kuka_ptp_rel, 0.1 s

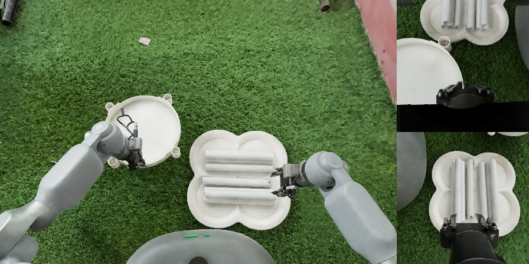R joints -52 42 4 95 -26 -19 -71, 371 -268 151, 6 26 -96, 100 -3 5, 56. L joints 26 -50 23 -74 18 24 68, 455 215 122, -1 -21 -98, -100 -3 1, 4. Camera 147 -1 1211, 38 0 -92, 0 -100 -1

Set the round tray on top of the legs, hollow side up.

R: PTP_REL {A1 0.32, A2 -2.78, A3 -0.02, A4 -0.78, A5 1.86, A6 1.01, A7 0.73}
R: GRIP(56.2)
L: PTP_REL {A1 -0.36, A2 0.32, A3 0.76, A4 -1.55, A5 0.61, A6 -0.33, A7 0.71}
L: GRIP(0.0)
